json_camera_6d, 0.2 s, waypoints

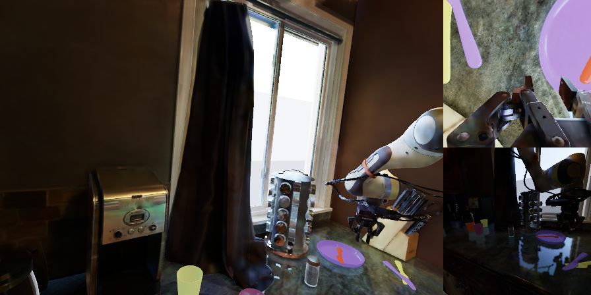R 624 407 947, -6 99 13, -94 -10 32, 36. Camera 523, 8 -99 -9
{"arm": {"position": [0.624, 0.407, 0.947], "rotation": [-0.332, 0.105, -0.937, -0.941, -0.102, 0.322], "gripper": 0.036}}

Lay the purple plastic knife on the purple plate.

{"arm": {"position": [0.654, 0.402, 0.919], "rotation": [-0.274, 0.121, -0.954, -0.959, -0.104, 0.262], "gripper": 0.036}}
